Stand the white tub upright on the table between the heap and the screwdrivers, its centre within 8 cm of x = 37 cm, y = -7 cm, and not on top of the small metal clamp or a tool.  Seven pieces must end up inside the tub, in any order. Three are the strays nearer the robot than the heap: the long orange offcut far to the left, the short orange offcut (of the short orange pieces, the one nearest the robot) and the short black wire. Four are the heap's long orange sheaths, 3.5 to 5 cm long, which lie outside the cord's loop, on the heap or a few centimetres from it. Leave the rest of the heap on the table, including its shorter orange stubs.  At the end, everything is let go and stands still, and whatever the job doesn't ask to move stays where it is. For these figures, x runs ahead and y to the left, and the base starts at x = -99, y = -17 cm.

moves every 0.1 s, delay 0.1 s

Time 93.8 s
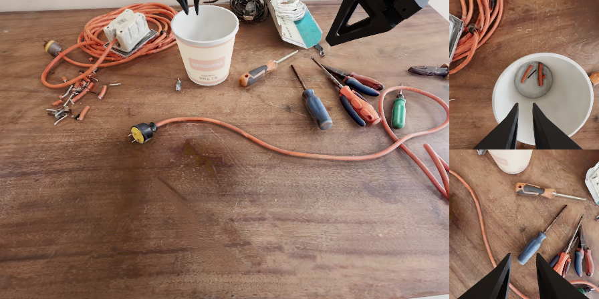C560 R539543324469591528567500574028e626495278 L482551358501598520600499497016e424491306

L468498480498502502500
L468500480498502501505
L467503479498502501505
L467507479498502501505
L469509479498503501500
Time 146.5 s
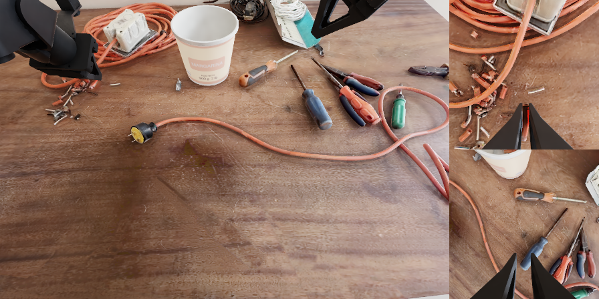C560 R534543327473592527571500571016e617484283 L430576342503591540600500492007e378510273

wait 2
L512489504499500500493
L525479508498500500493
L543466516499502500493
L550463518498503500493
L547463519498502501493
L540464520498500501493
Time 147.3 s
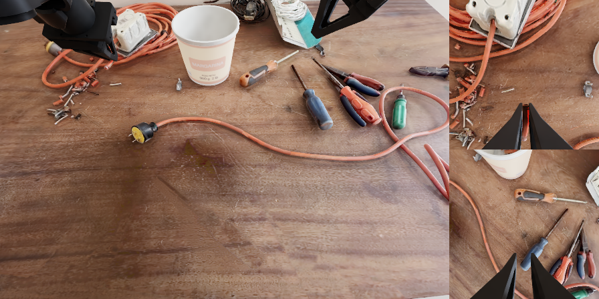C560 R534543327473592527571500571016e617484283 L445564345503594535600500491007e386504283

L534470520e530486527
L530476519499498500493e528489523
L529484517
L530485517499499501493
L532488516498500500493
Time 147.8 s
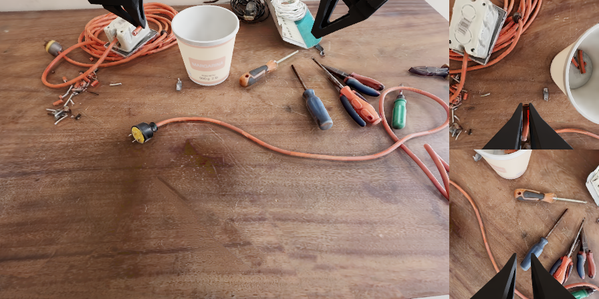C560 R534543327473592527571500571016e617484283 L462552351502595531600501491007e401497295

L532490517498498500493
L532495517498498500493
L533496517498499500493
L533499516498498500493e538491516
L532501517498498500493e539492515
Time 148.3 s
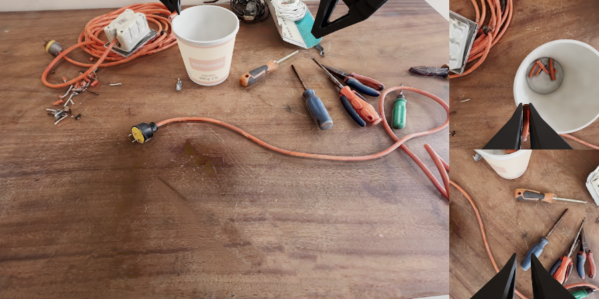C560 R534543327473592527571500571016e617484283 L479549356503596526600500490007e416494304

L527509517499498503493
L523520515498497502493
L515532511498498501493
L508543507497498501493
L502544503497498501493
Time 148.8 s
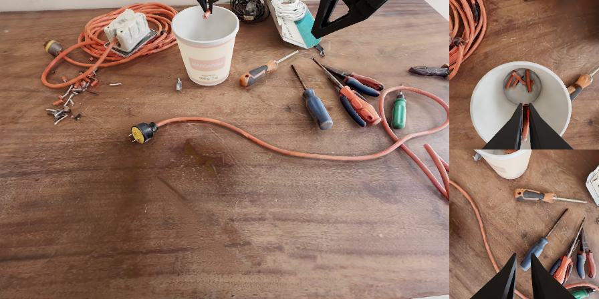C560 R534543327473592527571500571016e617484283 L492554361503597526600500490007e430495310

L500536503
L500528502
L499524503
L499522503
L499520502
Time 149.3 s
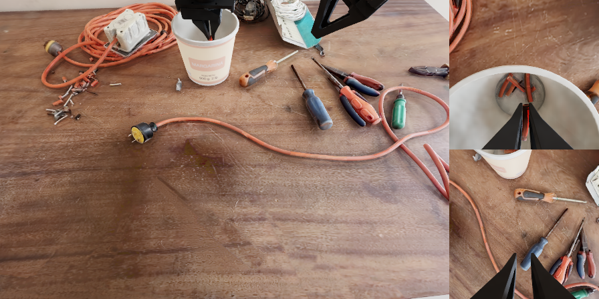C560 R534543327473592527571500571016e617484283 L492566361503597524600499491007e430503312

L499517502
L500515502
L499515503
L499516502
L499516502
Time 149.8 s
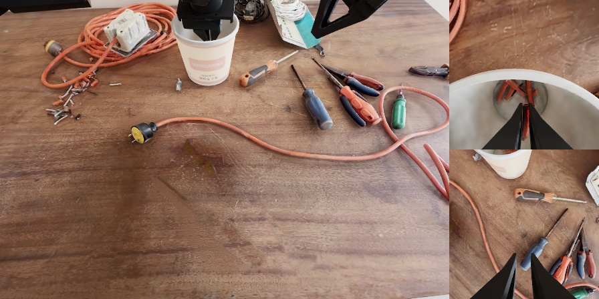C560 R534543327473592527571500571016e617484283 L492570361503597524600499492007e430506312

L499515502
L499512502500499502514
L500510502500499502511
L500508502500499501509
L499508502
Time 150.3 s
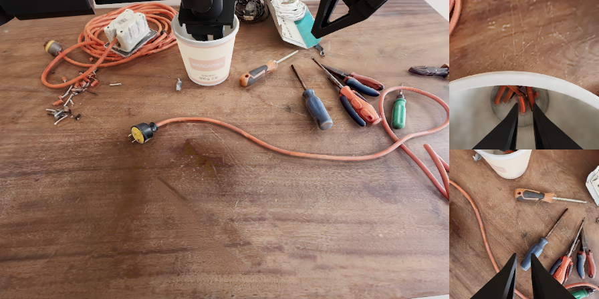C560 R534543327473592527571500571016e617484283 L492572361503597524600499491017e431508313

L499508502
L498509502
L500507501
L500504501
hold
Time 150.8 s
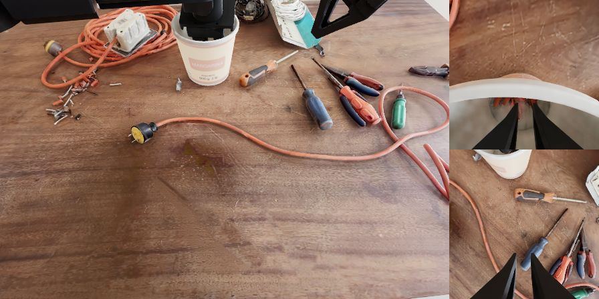C560 R534543327473592527571500571016e617484283 L492574361502597524600500492017e431509313

hold
hold
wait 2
L500487500
L500475500502500500500
L501458501504501500500
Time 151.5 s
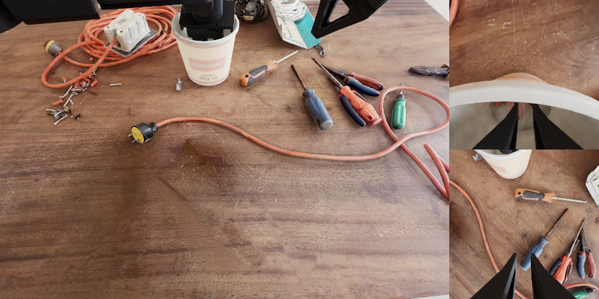C560 R534543327473592527571500571016e617484283 L492573361501597523600500493017e431508313

L502444500505501500500
L502442491506502499500
L502448482506502499500
L501454472504503499500
L501453469504503498500
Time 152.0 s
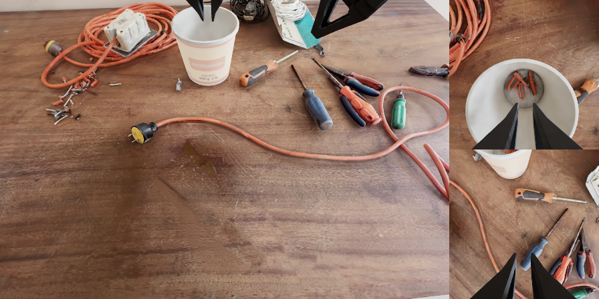C560 R534543327473592527571500571016e617484283 L491553359499595530600503495017e430495310

L502467478504503498500
L503483489502503499500
L502494494
L501495495
L501496496
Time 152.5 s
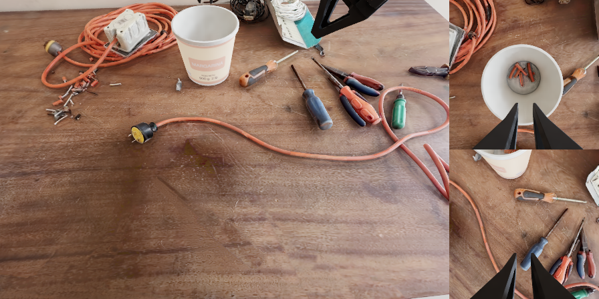C560 R534543327473592527571500571016e617484283 L491544353500594534600502494017e427488307

L501496495
L501496496
L500496498
L500495500
L500496500
L500497500
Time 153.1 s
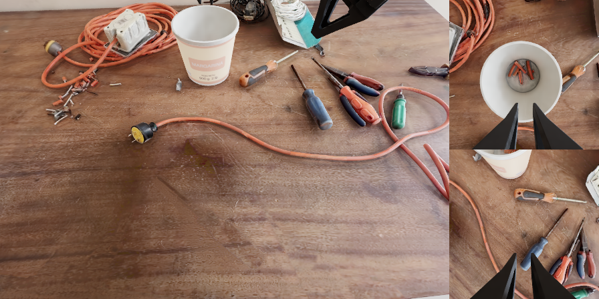C560 R534543327473592527571500571016e617484283 L492543352501594533600502493017e427488307

hold
hold
hold
hold
hold
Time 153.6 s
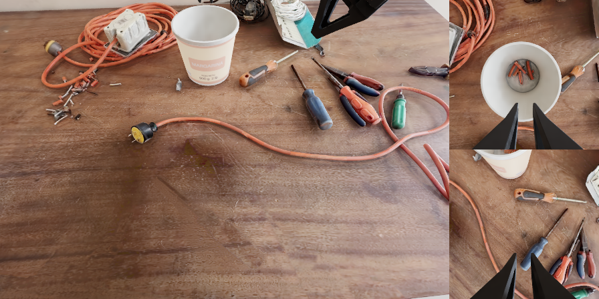C560 R534543327473592527571500571016e617484283 L491543352501594534600502493017e427488307

hold
hold
hold
hold
hold
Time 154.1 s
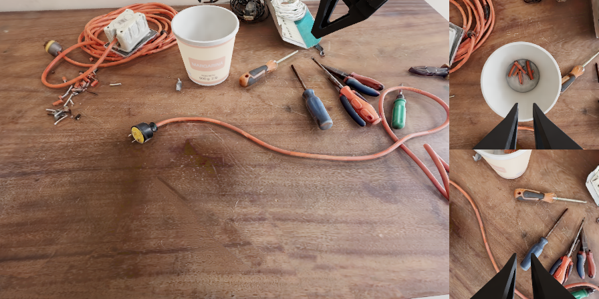C560 R534543327473592527571500571016e617484283 L492543352501594534600502493017e427488307

hold
hold
hold
hold
hold
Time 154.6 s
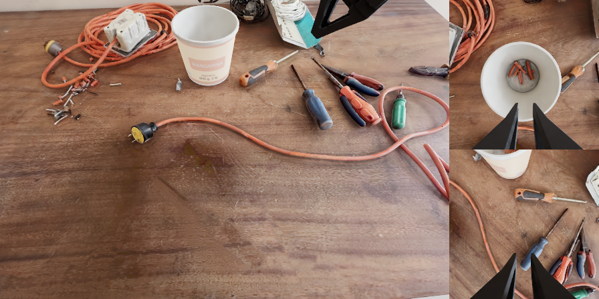C560 R534543327473592527571500571016e617484283 L492543352501594534600502493017e427488307

done
